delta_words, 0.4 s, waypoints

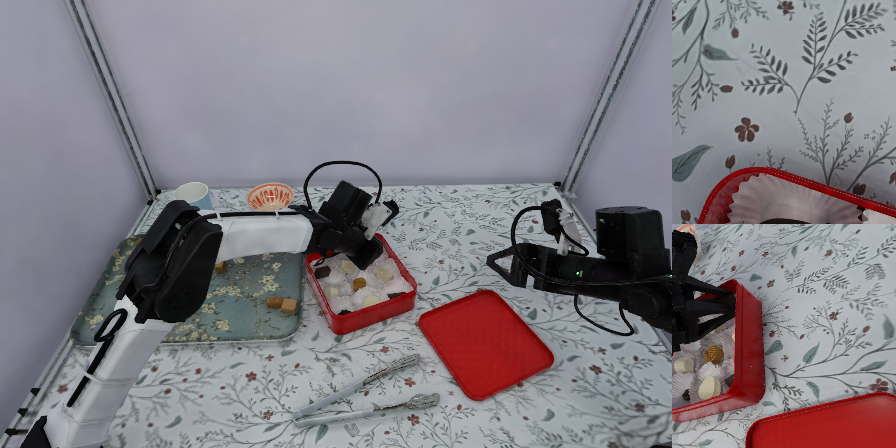R 287 507 468, -51 52 69, 84 48 26, 92. L 66 618 626, 49 71 51, 62 12 -78, 33. Camera 667, -2 66 75, 100 3 0

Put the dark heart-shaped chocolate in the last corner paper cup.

R right 0 tipaway 0 L up 6 tipaway 0 close 4
